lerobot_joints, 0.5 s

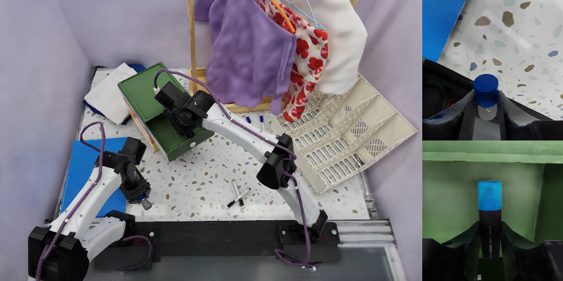R joints 56 131 136 -65 16 14, 325 108 181, 49 24 -84, 58 -81 11, 26. L joints -17 57 38 -68 -5 -54, 113 255 82, 8 7 -99, 61 -80 -1, 26. Camera -157 31 973, 48 -1 -88, -1 -100 1
{"right_j1.pos": 55.7, "right_j2.pos": 131.3, "right_j3.pos": 136.3, "right_j4.pos": -65.3, "right_j5.pos": 15.9, "right_j6.pos": 13.8, "right_grip.pos": 30, "left_j1.pos": -16.5, "left_j2.pos": 57.2, "left_j3.pos": 38.3, "left_j4.pos": -67.7, "left_j5.pos": -4.8, "left_j6.pos": -53.5, "left_grip.pos": 30}

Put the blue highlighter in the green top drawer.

{"right_j1.pos": 55.5, "right_j2.pos": 131.5, "right_j3.pos": 136.4, "right_j4.pos": -65.8, "right_j5.pos": 17.7, "right_j6.pos": 14.2, "right_grip.pos": 47, "left_j1.pos": -16.5, "left_j2.pos": 57.2, "left_j3.pos": 38.3, "left_j4.pos": -67.7, "left_j5.pos": -4.8, "left_j6.pos": -53.5, "left_grip.pos": 0}
